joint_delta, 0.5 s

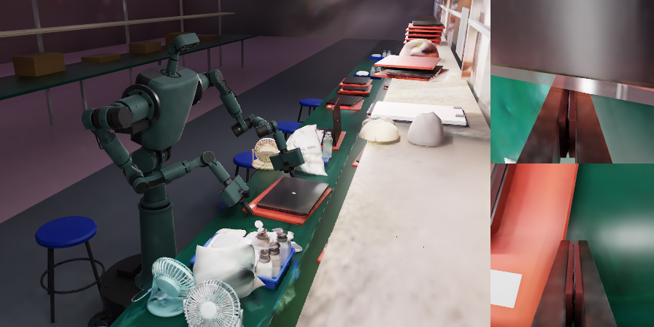R joints 115 -121 43 74 -44 -75 -130, 396 -59 18, 63 2 -77, 0 -100 -3, 0. L joints -125 -63 144 -109 -12 84 39, 483 343 17, 38 0 -93, -92 10 -38, 0. Camera 965 -1677 853, -32 88 -34, 94 34 0

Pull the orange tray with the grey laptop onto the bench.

R468529496559511503464500 L537477510452547543477500
